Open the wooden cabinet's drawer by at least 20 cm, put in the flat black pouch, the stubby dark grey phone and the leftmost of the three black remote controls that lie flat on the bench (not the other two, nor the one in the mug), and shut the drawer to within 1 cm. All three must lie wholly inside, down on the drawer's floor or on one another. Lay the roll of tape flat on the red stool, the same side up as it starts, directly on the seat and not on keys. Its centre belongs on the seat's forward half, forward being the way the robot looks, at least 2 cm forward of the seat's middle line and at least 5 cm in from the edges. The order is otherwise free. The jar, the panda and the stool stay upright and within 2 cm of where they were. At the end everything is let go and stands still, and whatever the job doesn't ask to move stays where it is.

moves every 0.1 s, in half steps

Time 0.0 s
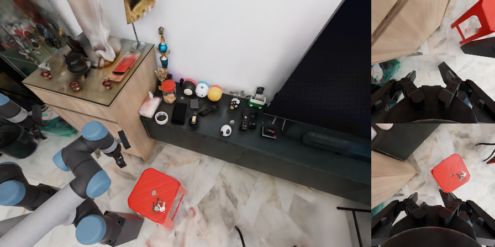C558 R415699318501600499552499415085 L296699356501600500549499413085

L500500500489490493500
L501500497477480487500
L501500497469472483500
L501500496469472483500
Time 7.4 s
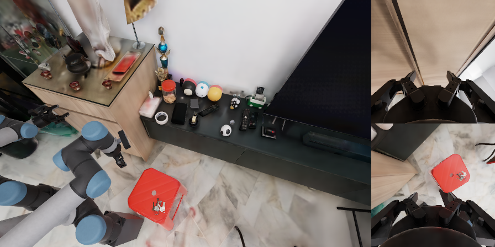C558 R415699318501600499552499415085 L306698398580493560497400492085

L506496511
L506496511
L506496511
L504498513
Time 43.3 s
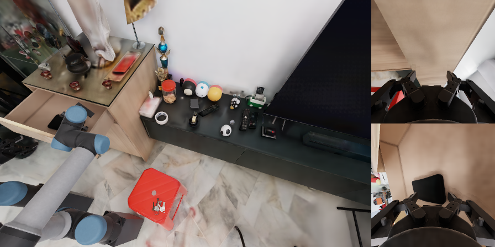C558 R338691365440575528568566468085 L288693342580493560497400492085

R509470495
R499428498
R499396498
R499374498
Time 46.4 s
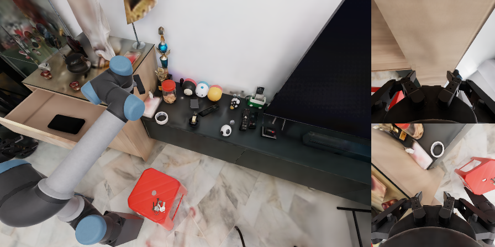C558 R424667383476596516540525412060 L288693342580493560497400492085

R641736603475524476500
R630738588478524478500
R612730571480522477500
R595710551483522480500
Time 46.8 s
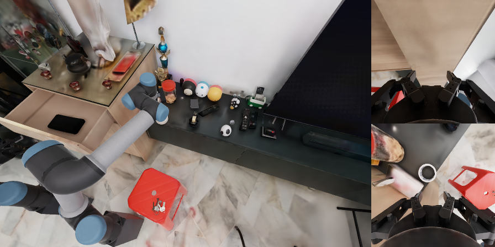C558 R447709398491599506528508404060 L288693342580493560497400492085

R572680533486518482500
R551638519489514487500
R528588510495508491500
R511540503497504497500
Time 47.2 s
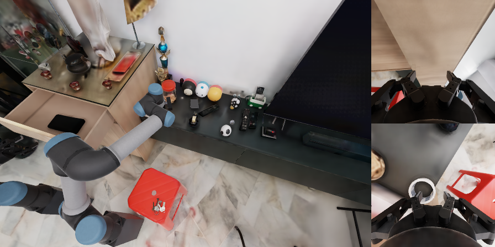C558 R456732402500600501521501402060 L288693342580493560497400492085

R502512499
R500504500
R500504500
R500504500
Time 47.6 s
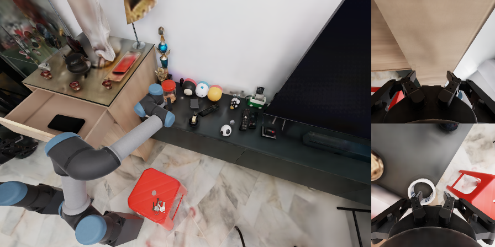C558 R456732402500600500521500402060 L288693342580493560497400492085

hold
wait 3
R499512498500500500490
R499524496500500500490
R499532496500500500491
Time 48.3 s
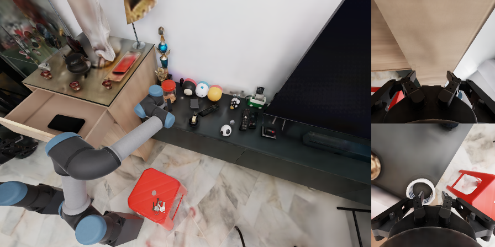C558 R456735402500600500521500402051 L288693342580493560497400492085

R499522498
R499522498500500500492
R499526496500500500492
R498534494500500500493
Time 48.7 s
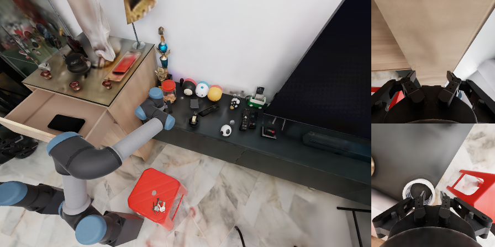C558 R456740401500600500521500402043 L288693342580493560497400492085

R499522496
R499516498
R499514498
R499516498
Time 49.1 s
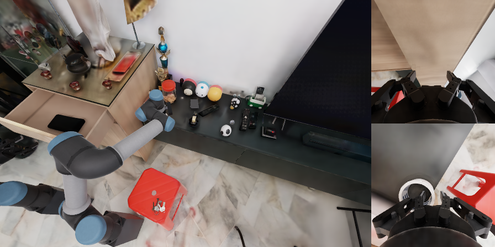C558 R455743401500600500521500402043 L288693342580493560497400492085

R499512498
R499506498500500500460
R499502498500500500460
R500502500500500500460
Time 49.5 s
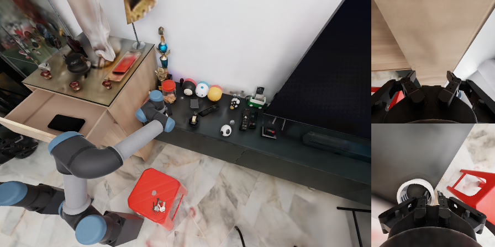C558 R455744401500600500521500402019 L288693342580493560497400492085

R500500500500500500474
R502500499500500500488
R501498497500500500489
R501498497500500500489
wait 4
R499484498
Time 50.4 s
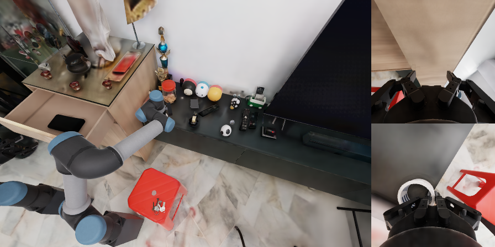C558 R455744401500600500521500402011 L288693342580493560497400492085

R499468498
R499434498
R502408499
R503390497
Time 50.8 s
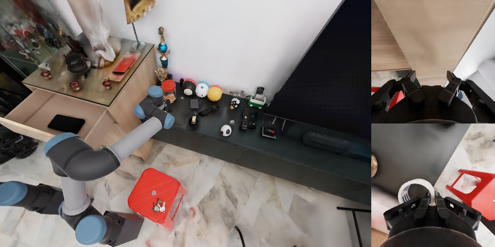C558 R455733400499600499521499402010 L288693342580493560497400492085

R506388494
R505426496
R504464499
R501492502
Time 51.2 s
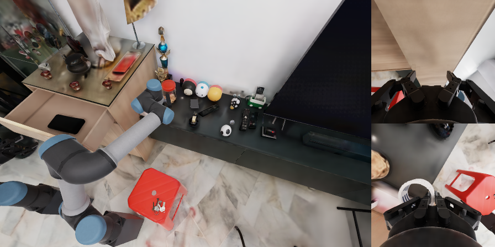C558 R456722399499600499521499402010 L288693342580493560497400492085

R502492499
R502492499
R500492500
R501494502
R501496502
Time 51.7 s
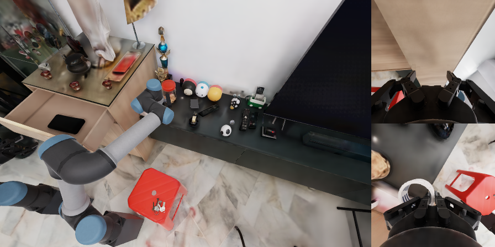C558 R456721399500600500521500402010 L288693342580493560497400492085

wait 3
R504502494
R515510476500496500490
R531522448500492500490
R547536417500488500490
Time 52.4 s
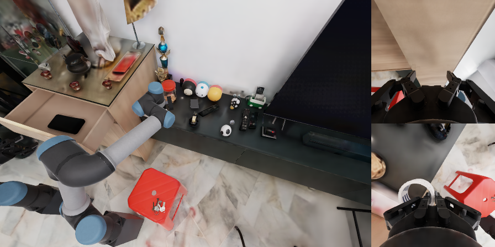C558 R460724394500600500524500403010 L288693342580493560497400492085

R554546390500484500490
R554558364500482500490
R548566343500478500490
R538574328500478500490
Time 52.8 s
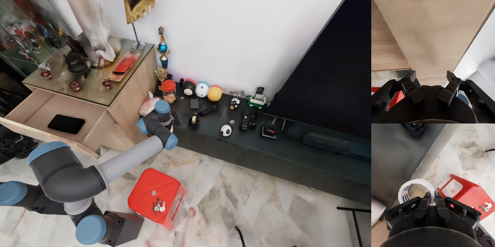C558 R468733373500600500533500406010 L288693342580493560497400492085

R522578316500474500490
R503580312500476500490
R484580311500474500490
R466580320500476500490
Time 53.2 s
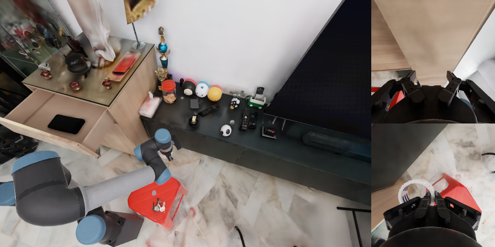C558 R469749334500600500550500413010 L288693342580493560497400492085

R451578331500476500490
R437574348500478500490
R431568367500478500490
R430558390500482500490
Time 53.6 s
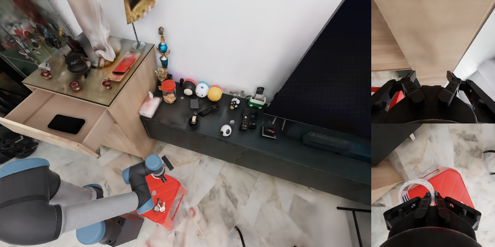C558 R457762307500600500562500421010 L288693342580493560497400492085

R438546413500484500490
R450534437500490500490
R469522462500492500490
R486510483
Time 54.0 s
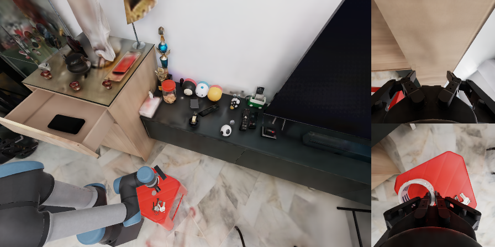C558 R449768296500600500567500425010 L288693342580493560497400492085

R497504497
hold
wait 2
R497514499
R497526499
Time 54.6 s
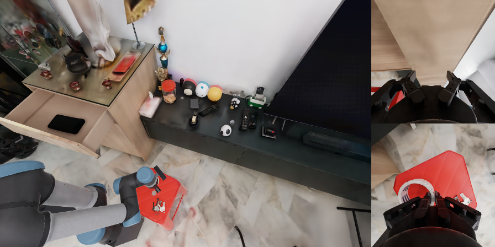C558 R449769296500600500567500426010 L288693342580493560497400492085

R497532499
R498528501
R498522501
R497516499
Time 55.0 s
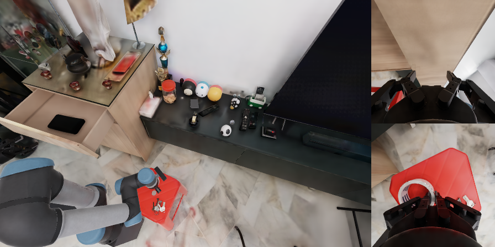C558 R449773296501600500567500426010 L288693342580493560497400492085

R497512499
R497508499501500502528
R497506499501500502528
R497504499500500500528
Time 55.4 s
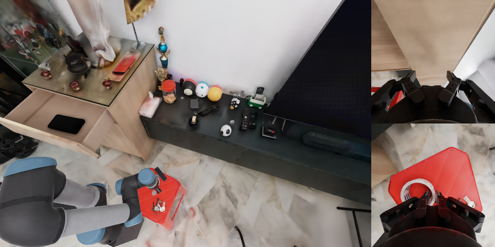C558 R449774296500600500567500426027 L288693342580493560497400492085

R496504499498500501517
R497502499498500501505
hold
hold
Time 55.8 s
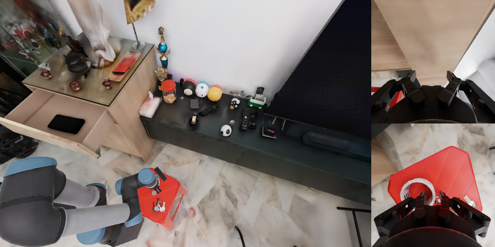C558 R449775296500600500567500426038 L288693342580493560497400492085

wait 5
R498486501
R498470501
R501438502
R503418501
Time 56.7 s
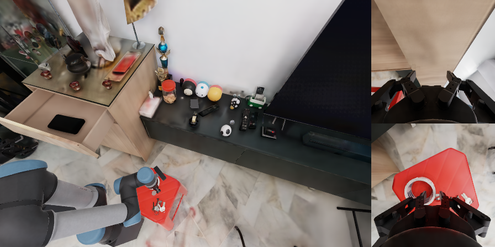C558 R449768296500600499567500426038 L288693342580493560497400492085

R519402527504498499520
R533404555506494498520
R546406575506492498534
R546408577505492496521
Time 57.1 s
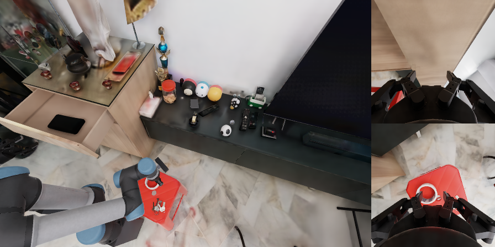C558 R453753304500600502569501428058 L288693342580493560497400492085

R548408577505492496524
R546410577506492498514
R549412579506492498512
R550416581506492498500
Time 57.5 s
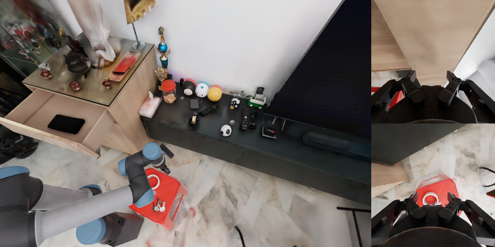C558 R463735319502600505573502432083 L288693342580493560497400492085

R550418581504492499500
R552416582504494499500
R552416582504494499500
R552416582506494498500
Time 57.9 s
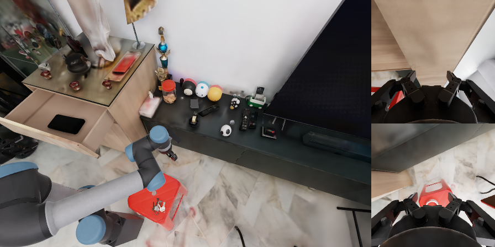C558 R472721332503600507576503435085 L288693342580493560497400492085

R550418581506492498500
R550420581504492499500
R531450551
R513480521
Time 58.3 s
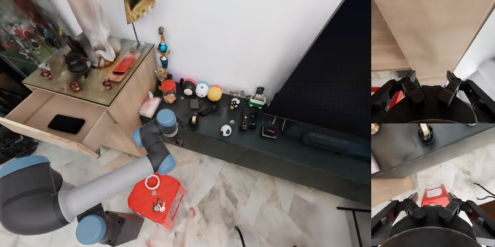C558 R481707346503599510579503438085 L288693342580493560497400492085

R498500501
hold
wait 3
R507498508502498499500
R524494536506494498500
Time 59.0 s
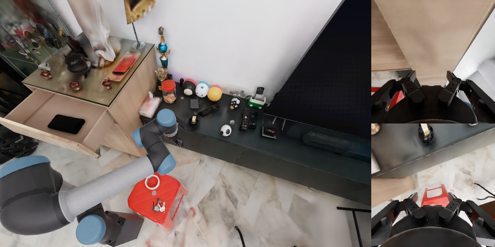C558 R481707347503599510579504439085 L288693342580493560497400492085

R551494578510486497500
R576494622515478495500
R592502657517470494500
R598514683521464493500
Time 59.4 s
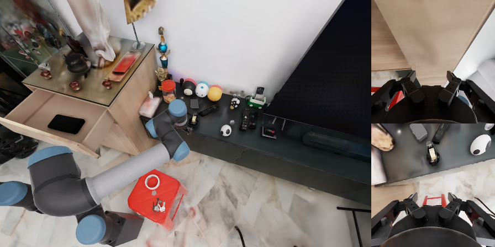C558 R495707370504598520587506451085 L288693342580493560497400492085

R597528700523460493500
R587544707524458490500
R575556709524458490500
R560568701523460488500
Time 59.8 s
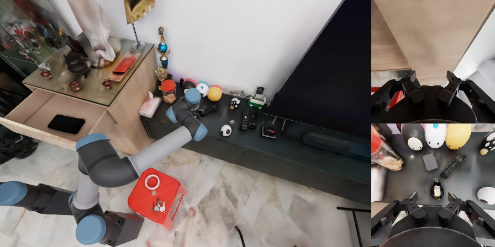C558 R511714407503593536597506477085 L288693342580493560497400492085

R544574686524462490500
R526574662522464489500
R511570631516470492500
R505560597512476492500
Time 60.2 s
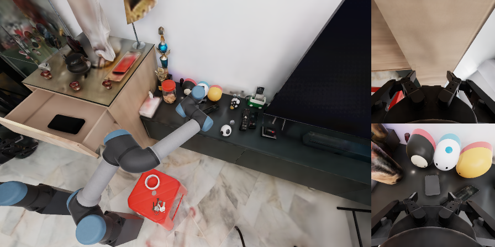C558 R516726435499588548600502498085 L288693342580493560497400492085

R500538559507486496500
R498520526503494497500
R498508507
R499506503
